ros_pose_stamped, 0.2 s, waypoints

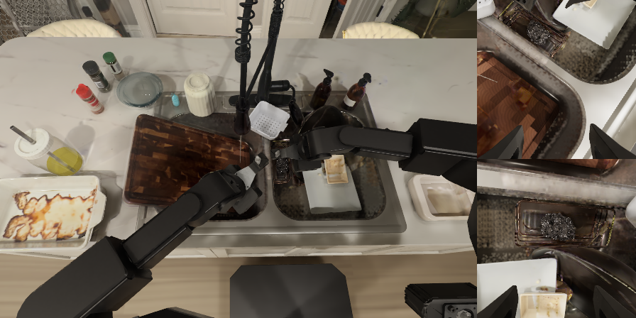R 465 82 265, 25 11 -96, 96 11 26, 56. L 346 232 337, 35 -45 -82, -79 -62 0, 50. Camera 132 270 950, 43 -1 -90, -1 -100 1
right_pose: {position: {x: 0.4645, y: 0.0815, z: 0.2649}, orientation: {x: 0.654, y: 0.744, z: 0.126, w: 0.059}}
right_gripper: {position: 0.0560}
left_pose: {position: {x: 0.3457, y: 0.2324, z: 0.3367}, orientation: {x: 0.859, y: -0.417, z: 0.266, w: 0.132}}
left_gripper: {position: 0.0498}

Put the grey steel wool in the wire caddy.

finished: true
